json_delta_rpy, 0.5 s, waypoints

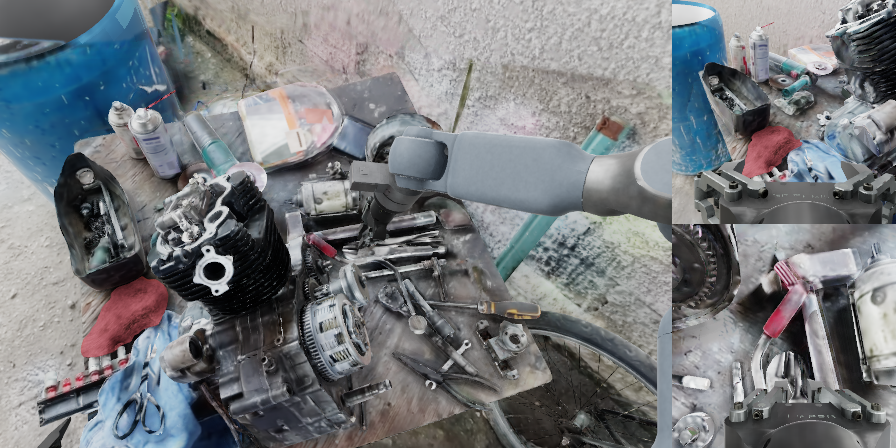R 555 -65 27, 5 26 -96, 98 -20 0, 20. L 297 447 235, 74 -33 -59, -40 -92 2, 103. Camera 124 76 901, 48 -10 -87, -20 -98 0

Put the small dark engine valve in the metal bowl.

{"right": {"position": {"x": 2.4, "y": -0.6, "z": -0.7}, "rotation": {"roll": -0.2, "pitch": -0.2, "yaw": -0.4}, "grip": 0.00}}
